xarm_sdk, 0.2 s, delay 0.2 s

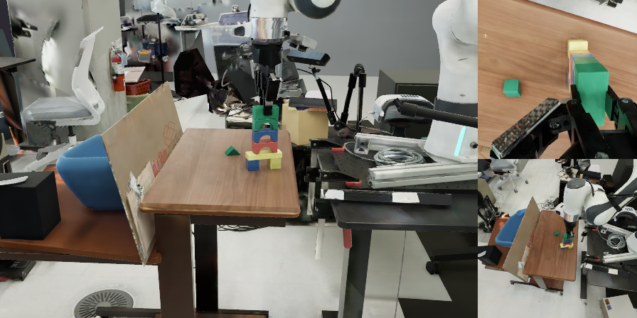R 493 96 157, 0 -1 -100, -32 95 0, 29. Camera 463 1219 428, 8 -94 -34, -100 -9 0
arm.set_servo_cartesian([492.5, 95.9, 156.8, -179.7, -0.4, -161.4])
arm.set_gripper_position(281)

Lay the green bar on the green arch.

arm.set_servo_cartesian([492.9, 96.0, 156.5, -179.8, -0.3, -161.3])
arm.set_gripper_position(523)
